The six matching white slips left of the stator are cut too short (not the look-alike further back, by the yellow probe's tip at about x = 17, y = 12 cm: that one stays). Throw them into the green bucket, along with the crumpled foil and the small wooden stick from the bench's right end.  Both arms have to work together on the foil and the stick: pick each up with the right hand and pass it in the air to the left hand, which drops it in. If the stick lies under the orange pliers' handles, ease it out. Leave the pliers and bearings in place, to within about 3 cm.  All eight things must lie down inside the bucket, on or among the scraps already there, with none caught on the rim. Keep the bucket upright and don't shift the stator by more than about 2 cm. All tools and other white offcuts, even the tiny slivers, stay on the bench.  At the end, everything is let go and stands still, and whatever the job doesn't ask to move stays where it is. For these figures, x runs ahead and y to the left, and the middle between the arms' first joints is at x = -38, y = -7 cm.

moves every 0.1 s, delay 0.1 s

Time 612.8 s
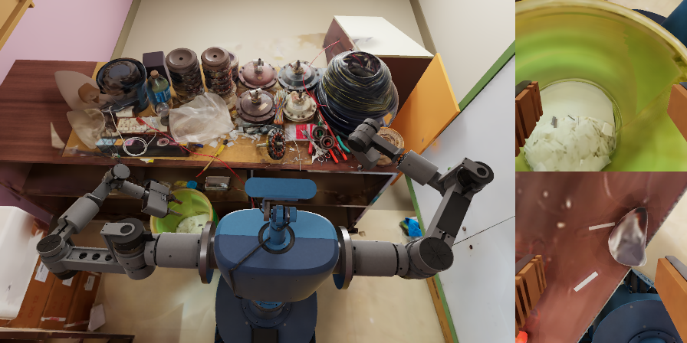C562 R609773408517598510551501414050 L423798366571570492513476404056

R500500500504523502500
R500500500508547505500
R500500500508551506500
R500500500508551505500
R500500500509552505500
R499500500509551506500
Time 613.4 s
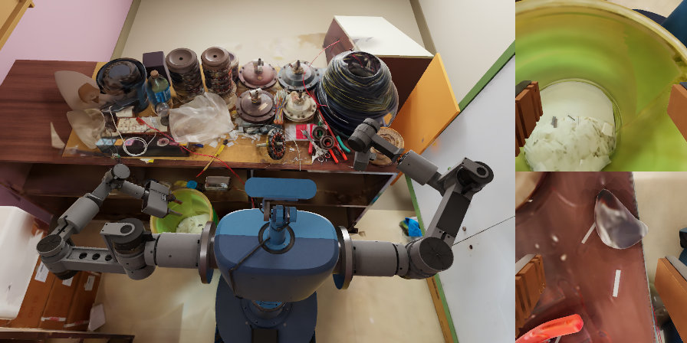C562 R609773408517598510456517412050 L423798366571570492513476404056

R500500500509551506500
R500500500508551505500
R500500500508551505500
R500500500509552506500
R500500500509552506500
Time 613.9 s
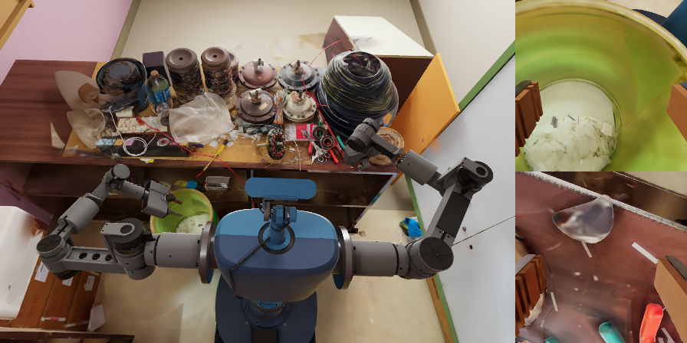C562 R609773408517598511402518494050 L423798366571570492513476404056

R500500500509551506500
R500500500509551505500
R500500500508551505500
R500500500504528503500
R500500500501505501500
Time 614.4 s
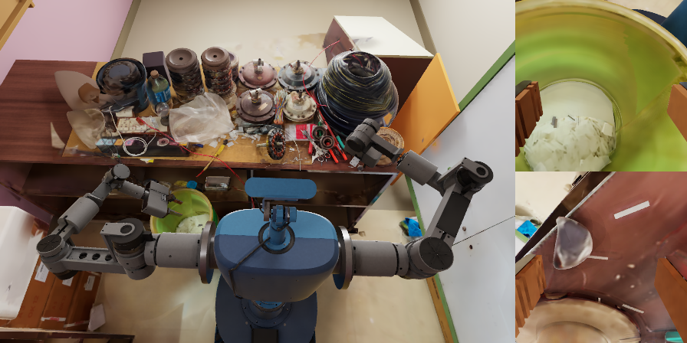C562 R609773408517598511431504572050 L423798366571570492513476404056

hold
hold
R506501497498506504500
R515502494494516512500
R516501495494518513500
R508500498498510506500
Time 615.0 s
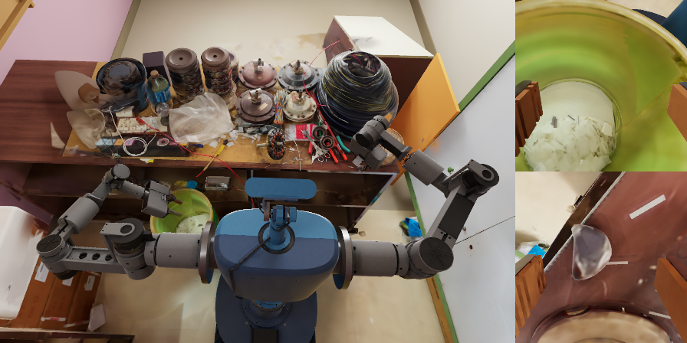C562 R613774406506600503444501583050 L423798366571570492513476404056

hold
hold
hold
hold
R499504500499497502492
